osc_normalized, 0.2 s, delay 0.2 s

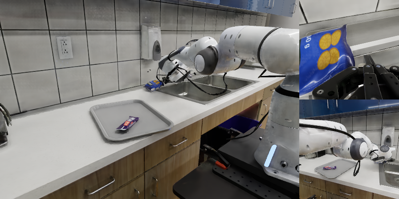R 864 -389 44, 78 -22 -58, -25 -97 3, 0. Camera -122 649 397, 71 -63 -32, -67 -75 0

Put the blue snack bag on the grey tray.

[-0.006, 0.000, -0.002, 0.042, -0.059, 0.091, 0.99]
